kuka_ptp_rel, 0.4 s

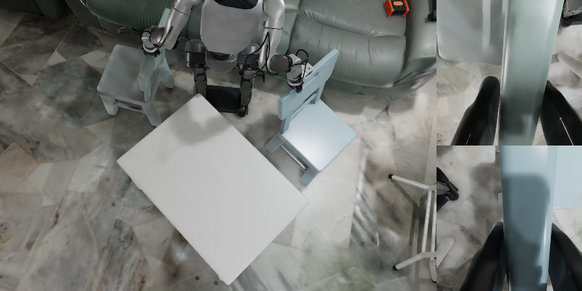R joints 54 -9 -36 -4 21 42 7, -89 -309 634, 7 -28 -96, -68 -72 16, 27. L joints 39 23 8 13 4 27 -27, 2 339 642, 17 12 -98, -12 -98 -14, 26. Camera -900 -3 2115, 33 0 -94, 10 -99 3

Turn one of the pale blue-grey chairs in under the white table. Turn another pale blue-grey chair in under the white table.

R: PTP_REL {A1 -7.71, A2 1.57, A3 -7.99, A4 -1.98, A5 5.79, A6 11.15, A7 -8.74}
R: GRIP(0.0)
L: PTP_REL {A1 -5.46, A2 -3.99, A3 7.49, A4 -1.38, A5 -5.15, A6 14.64, A7 4.56}
L: GRIP(0.0)
